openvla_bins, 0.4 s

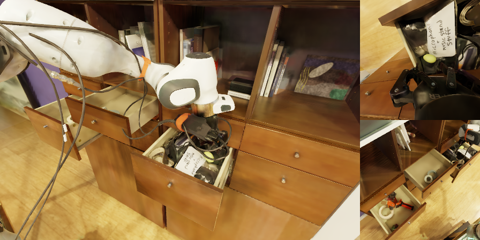R 115 103 659, 19 80 56, -70 -29 66, 73. Camera 320, 2 -85 -53

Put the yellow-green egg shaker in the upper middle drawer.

129 133 132 128 127 129 184
